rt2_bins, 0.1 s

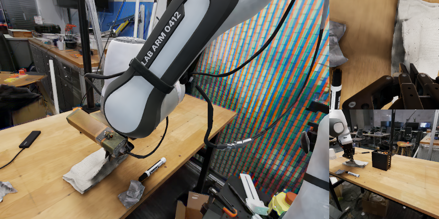R 475 138 60, 21 6 -98, 94 25 22, 9. Camera 118 341 428, 57 -69 -45, -74 -67 10

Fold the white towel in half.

0 128 128 127 129 127 128 254
